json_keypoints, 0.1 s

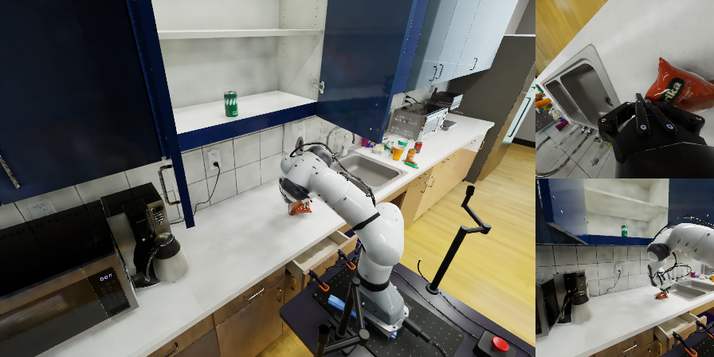R 581 -310 68, 3 -50 -86, 33 82 -46, 0. Camera -247 695 994, 67 -54 -52, -63 -78 0
{"arm": {"points": [577.0, -250.0, 171.5, 577.5, -318.4, 72.4, 584.1, -301.9, 63.1]}}

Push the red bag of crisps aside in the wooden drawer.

{"arm": {"points": [623.0, -240.7, 162.1, 621.3, -311.9, 65.0, 627.8, -295.5, 55.0]}}
